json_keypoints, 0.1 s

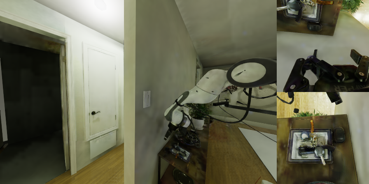R 650 -215 180, 38 3 -92, -10 100 -1, 88. Camera 364 477 643, 69 -72 -6, -73 -69 1
{"arm": {"points": [604.5, -218.0, 291.3, 655.3, -268.5, 181.1, 644.9, -161.4, 179.7]}}

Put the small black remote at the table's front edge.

{"arm": {"points": [612.8, -237.2, 259.4, 662.9, -285.9, 148.1, 652.5, -179.3, 148.3]}}
